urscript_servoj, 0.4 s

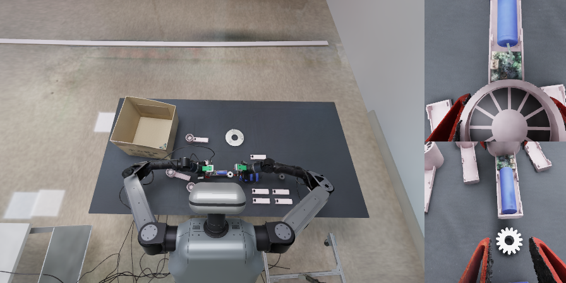R joints 17 123 -55 -3 -39 -29, 338 -139 119, 1 72 -69, 100 -3 -2, 33. L joints -16 145 -60 24 54 5, 346 35 83, 0 -56 -83, -100 1 -1, 58. Camera 73 28 1246, 39 -2 -92, -1 -100 2
servoj([0.2928, 2.1470, -0.9576, -0.0505, -0.6734, -0.5027]) # right
rq_move(168) # right
servoj([-0.2877, 2.5364, -1.0456, 0.4216, 0.9372, 0.0884]) # left
rq_move(103) # left

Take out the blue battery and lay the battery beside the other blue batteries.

servoj([0.3172, 2.3538, -0.9676, -0.2488, -0.7301, -0.2456]) # right
rq_move(169) # right
rq_move(210) # left
